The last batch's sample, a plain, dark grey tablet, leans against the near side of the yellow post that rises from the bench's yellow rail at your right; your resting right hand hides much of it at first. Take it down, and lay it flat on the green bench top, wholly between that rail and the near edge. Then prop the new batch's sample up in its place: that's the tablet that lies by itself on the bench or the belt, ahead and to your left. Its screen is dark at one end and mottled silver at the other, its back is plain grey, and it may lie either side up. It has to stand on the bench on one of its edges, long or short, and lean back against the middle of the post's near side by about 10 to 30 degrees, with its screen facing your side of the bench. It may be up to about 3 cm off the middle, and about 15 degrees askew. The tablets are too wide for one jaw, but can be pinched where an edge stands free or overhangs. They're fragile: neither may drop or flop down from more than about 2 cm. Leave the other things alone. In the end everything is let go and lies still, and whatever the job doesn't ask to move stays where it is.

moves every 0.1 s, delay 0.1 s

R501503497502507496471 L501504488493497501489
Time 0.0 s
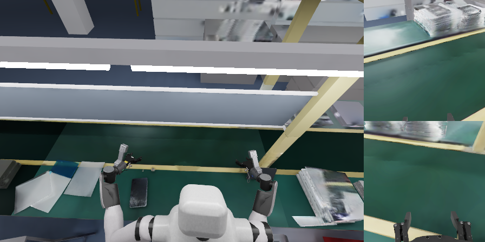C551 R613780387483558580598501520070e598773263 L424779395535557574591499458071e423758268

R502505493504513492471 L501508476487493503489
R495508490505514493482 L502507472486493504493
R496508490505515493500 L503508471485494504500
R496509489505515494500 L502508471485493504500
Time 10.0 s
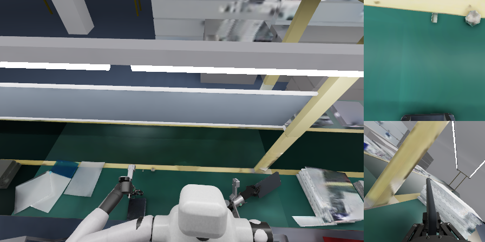C551 R635784340587487548529436429012e583766233 L429803332504600508599495510060e401714255

R499502464487488489490e511466456 L495490483510486490500e527509441
R501505461487489490490 L492491481509486491500
R501506463487489490490 L492490482509486491500
R501507464487489490490 L492490482510485491500
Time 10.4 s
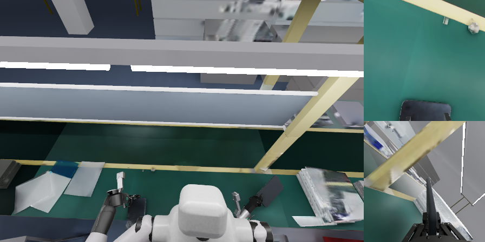C551 R634785327575484565529420447012e590753216 L427800325515596524594478527060e413719231

R501507464487489490490e505462473 L492490482510486491500e539496458
R501509463487489490490e500463476 L493491482509486490500e536490465
R503514459487491491490 L491492481509486492500
R502516461487490490490 L491493484509486492500
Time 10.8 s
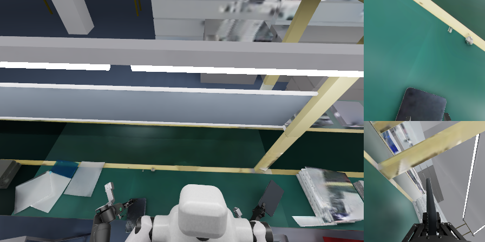C551 R633787313560486579524409466012e595739207 L425795318522588541583461539060e430719215

R501516463488490490490 L494494487509487492500
R502512473492494494490e493486492 L493497491506491495500
R502513474493494494490e488492493 L495498492505491495500
R504517468492494492490 L496496493507490495500
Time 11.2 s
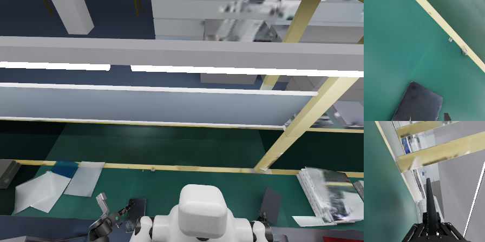C551 R632793302546491588517403481012e598730203 L424793314524580555572448546060e443719208

R505517471492495493490 L496498493506491495500
R503516473492494493490 L497499494507491495500
R502518471492493492490e493500498 L497499495508490494500
R503517473493494493490e487502498 L498500494506491495500
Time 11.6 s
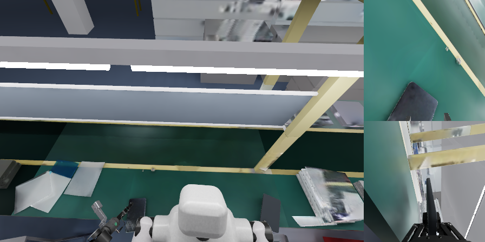C551 R631800292535496594507401493012e598728203 L424791312522572566561437548060e453719204

R506516480495498495490 L499500495508490495500e527507496
R505516487497499496490 L501499496510489493500e530507497
R503512492 L499501497506492495500
R502510497e490512503 L500502494506491495500
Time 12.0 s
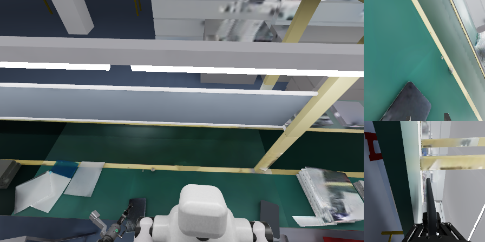C551 R632807285530500595501400500012e596731203 L425791310519562576550427547060e463721203

R502510500e487514503 L502501492508490494500
R505508499 L502504491506491495500
R504505499 L501504493504493497500
R503503498 L501503494503495498500
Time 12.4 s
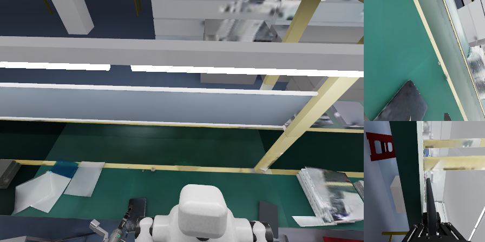C551 R632811285530500596500400500012e593735204 L426791307513553584538419545060e472721203

R503502497 L501503494503495498500e504491498
R502502497e490504500 L501503493503495497500e501489497
R502502498e488505500 L503505491502496497500
R504501497 L501504493503496498500
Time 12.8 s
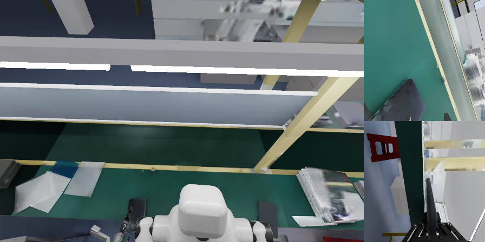C551 R631812285529500596500400500012e592736205 L427791305509548587533416543060e474718202

R503500498 L500503495502497498500
R503500498 L499502497e495493498
R503500497 Le494493498
R503500497 L500502499
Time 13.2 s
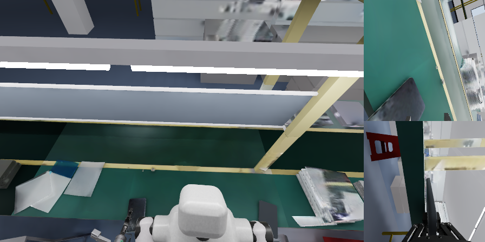C551 R632812285530500595500400500012e590737205 L427792304508546588530414542060e475717202

R502499498
hold
hold
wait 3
R500501500500499500524 L504503490503494497484
